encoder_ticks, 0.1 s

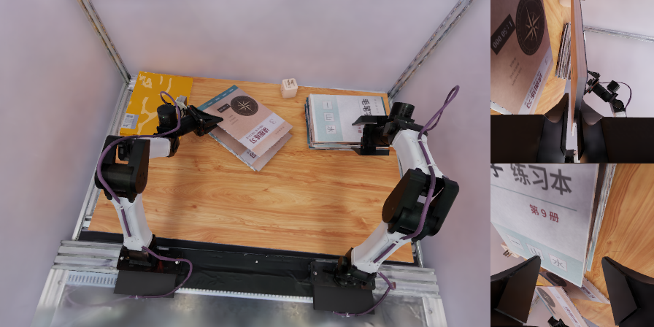R joints -14 111 85 -36 -9 75, 463 -362 112, 48 3 -87, -87 -5 -48, 80. L joints -3 119 61 40 44 -80, 481 136 121, 64 -73 -23, 20 -13 97, 5. Camera -42 17 921, 41 1 -91, 7 -100 2
1887,3310,3018,1636,1944,2898,80,2012,3406,2741,2508,2548,1137,5

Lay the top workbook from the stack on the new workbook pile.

1886,3311,3014,1639,1943,2899,81,2011,3404,2741,2502,2542,1134,0
